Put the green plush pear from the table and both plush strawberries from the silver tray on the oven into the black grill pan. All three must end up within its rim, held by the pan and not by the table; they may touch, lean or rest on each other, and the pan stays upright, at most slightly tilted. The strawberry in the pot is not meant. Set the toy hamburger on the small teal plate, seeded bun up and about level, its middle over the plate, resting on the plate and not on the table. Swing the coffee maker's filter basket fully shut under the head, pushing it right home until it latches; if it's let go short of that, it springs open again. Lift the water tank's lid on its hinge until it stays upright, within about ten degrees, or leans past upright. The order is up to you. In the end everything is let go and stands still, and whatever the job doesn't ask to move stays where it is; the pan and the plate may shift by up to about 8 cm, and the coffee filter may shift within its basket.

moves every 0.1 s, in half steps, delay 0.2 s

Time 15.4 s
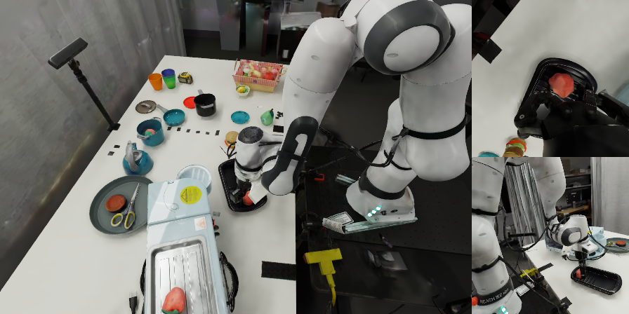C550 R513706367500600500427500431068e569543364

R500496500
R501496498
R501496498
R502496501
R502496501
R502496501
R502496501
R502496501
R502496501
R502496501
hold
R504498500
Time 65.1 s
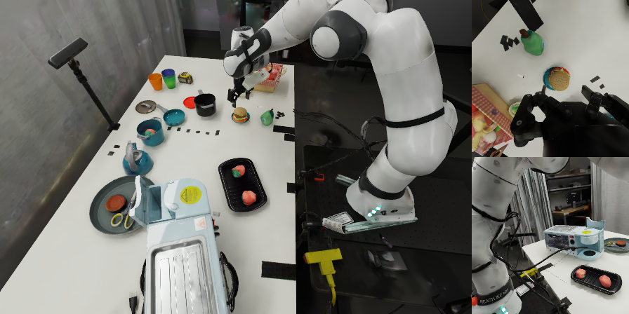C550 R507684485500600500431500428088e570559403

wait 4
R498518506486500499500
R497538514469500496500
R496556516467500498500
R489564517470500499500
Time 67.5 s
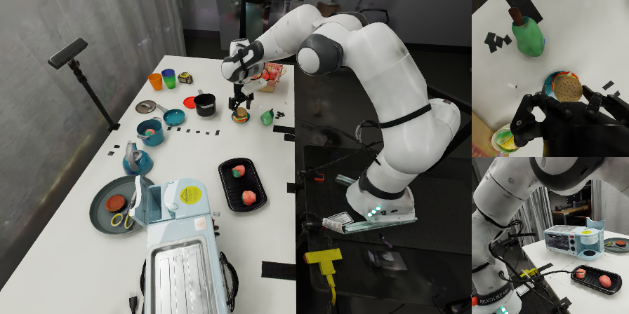C550 R509701486506598483429492430088e567576414

R486502497497496507460
R488502497498496506460
R494502500499498504460
R496502499499500502460
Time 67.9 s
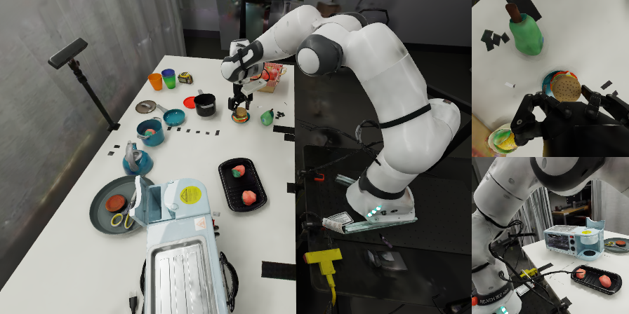C550 R508701486504598482430490429081e567576414

R500502500499500502460
R501502498499500502460
R501502498500500500460
R501502498500500500460
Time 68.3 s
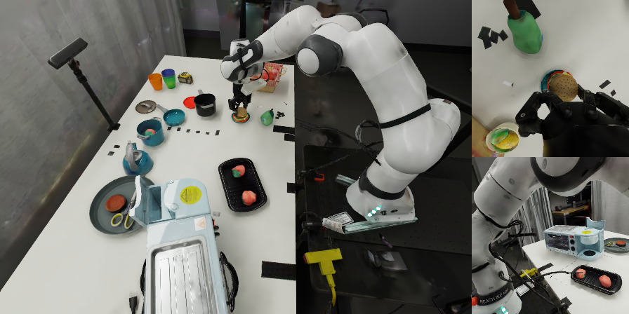C550 R507701486503598482430489429062e567576414

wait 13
R504494501508500501490
R504486506516500502490
R506486511525500503490
R513486511530500501490
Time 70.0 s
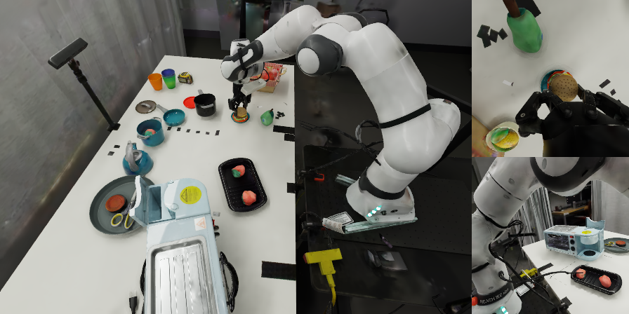C550 R506701487502599484430489429062e567576414

R518488509527500498490
R522492509521500495490
R525498508513502494490
R525504508509502493490
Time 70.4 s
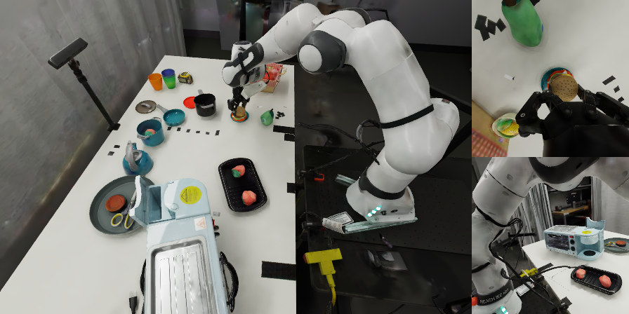C550 R505701488498600495431495428062e567572411

R525508508507502494490
R526510506505502493490
R526510506505502493490
R526510506504502491490
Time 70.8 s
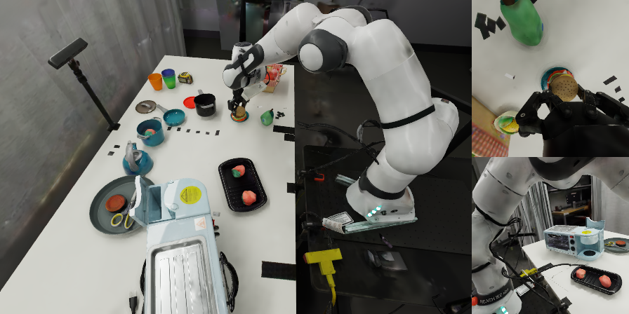C550 R505701489497600498431496427062e567571410

R526510504504502491490
R526510504504502491490
R526510504504502491526
R526510504504502491526
R526510504504502491526
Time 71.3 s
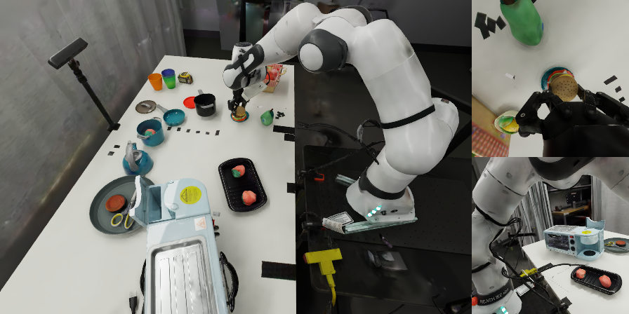C550 R505701489496600498431496427062e567571410

R521506506503502493520
R508494507504504495512
R498484506
R494484504
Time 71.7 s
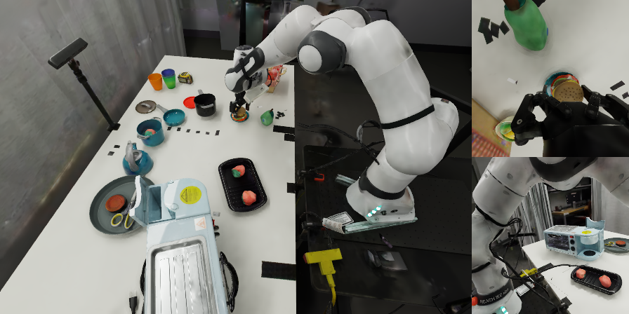C550 R508704489500600499431499427087e566572410

R493484502
R496488500
R499490502
R502496501
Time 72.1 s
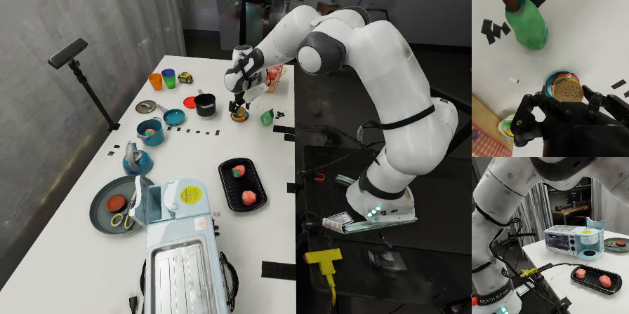C550 R508703489501600500430501428088e566572409

hold
R501502496
R501502496
R501502496
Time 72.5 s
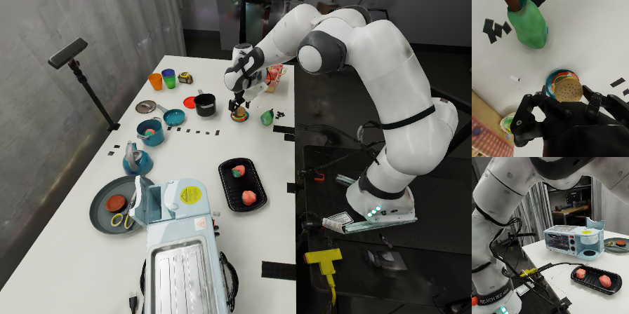C550 R508702490500600501430501428088e566571409

R501502496
hold
hold
hold
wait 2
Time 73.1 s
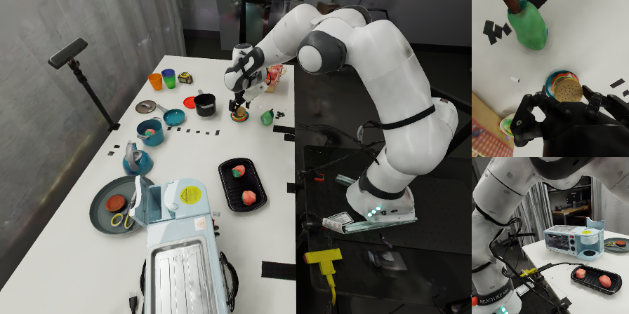C550 R508702489501600500430500428088e566570409

hold
R498468499
R497436501
R508402497
R520378493
R545388483
R565408472
R584436462
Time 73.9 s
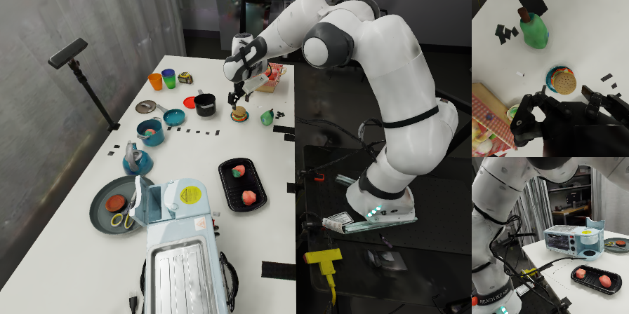C550 R508688490500600500430500428088e569564407

R592458457
R599476455
R599488457
R573494468503494503500
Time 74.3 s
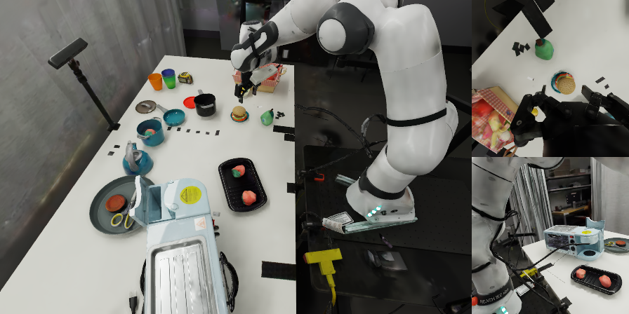C550 R517680487501600499429500430088e575555403

R567496473505494504500
R559496476505494504500
R556496477506496502500
R545494483506496502500
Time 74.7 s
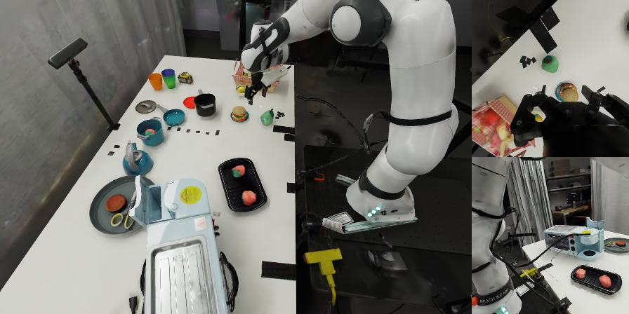C550 R528679483501600498429499429088e580549400

R539494488505496504500
R534494490505494504500
R533494492505496504500
R530494495505496504500
